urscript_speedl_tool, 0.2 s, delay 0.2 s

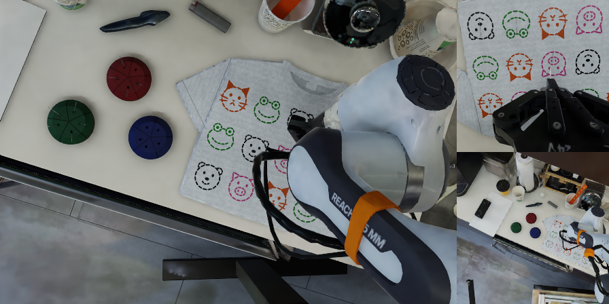R 261 785 17, -6 98 -19, -92 2 39, 2. Camera 1010, 15 99 1, 99 -15 0

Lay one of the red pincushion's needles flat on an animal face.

speedl(in_tool([0.003, -0.046, 0.024, 0.01, 0.06, -0.05]), a=5)
rq_move(255)
